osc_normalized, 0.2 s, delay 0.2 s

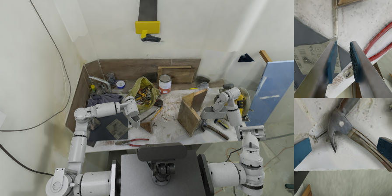R 403 -423 92, -2 1 -100, -2 -100 0, 94. L 418 144 107, -1 5 -100, -82 -57 -2, 18. Camera -103 48 1203, 56 -2 -83, -7 -100 -2

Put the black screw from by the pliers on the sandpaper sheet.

[0.000, 0.000, 0.000, 0.000, 0.000, 0.000, -1.00, 0.098, -0.452, -0.172, -0.135, -0.126, 0.306, 0.63]
